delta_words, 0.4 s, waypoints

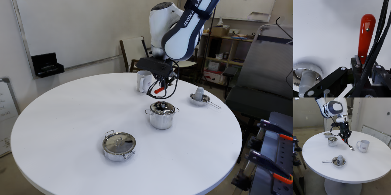R 95 321 735, 13 95 29, -83 -5 56, 14. Camera 414, 2 46 89, 100 -5 0

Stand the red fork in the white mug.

R left 60 up 107 away 58 tipnear 23 cw 11 tipleft 21 close 13
